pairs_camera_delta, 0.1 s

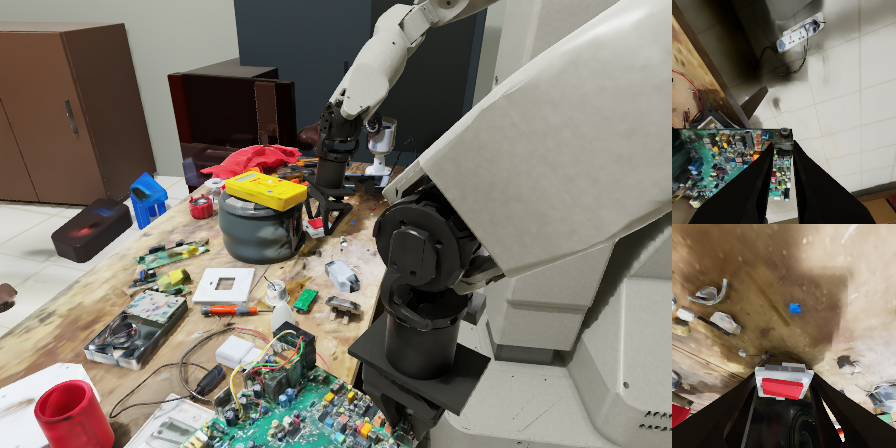R -31 1 886, -18 90 39, 51 43 -75, 56. L 70 188 405, 0 87 48, 80 29 -53, 22. Camera 451, 0 -87 -49

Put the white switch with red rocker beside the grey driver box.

R: position x=+3 y=-7 z=-4 rotation rx=+0.1 ry=+0.0 rz=+0.1 grip=-6 | L: position x=+0 y=+0 z=+0 grip=-22
